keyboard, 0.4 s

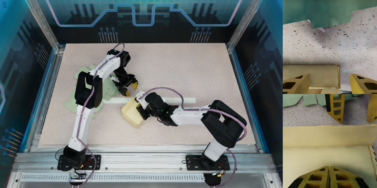R -13 886 438, -59 64 50, 65 0 76, 0. L -57 901 538, 38 87 -31, 64 0 77, 49. Camera 946, 0 86 50, 100 0 0

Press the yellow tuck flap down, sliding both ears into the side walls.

R> f1 L> d1 s1 e1
